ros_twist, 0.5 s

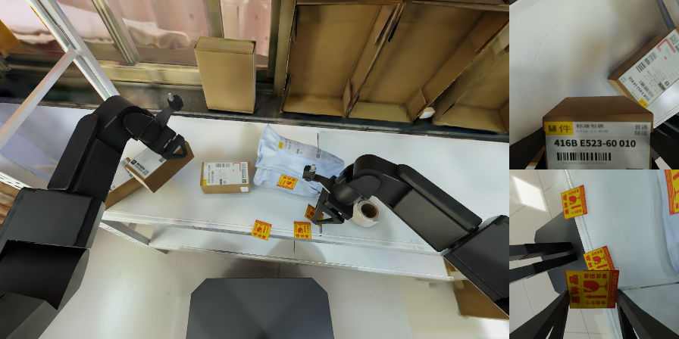R 407 -142 93, -21 41 -89, 84 -39 -38, 47. L 577 238 147, 18 -28 -94, -64 -77 10, 71. Base. Camera 218 24 651, 50 0 -87, -1 -100 0

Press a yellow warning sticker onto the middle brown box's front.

right_twist: {linear: {x: 0.100, y: 0.069, z: 0.094}, angular: {x: 0.45, y: 0.40, z: -0.93}}
right_gripper: {position: 0.045}
left_twist: {linear: {x: 0.032, y: -0.191, z: 0.042}, angular: {x: -0.32, y: 0.16, z: 0.41}}
left_gripper: {position: 0.055}
cmd_vel: {linear: {x: 0.000, y: 0.000}, angular: {z: 0.000}}
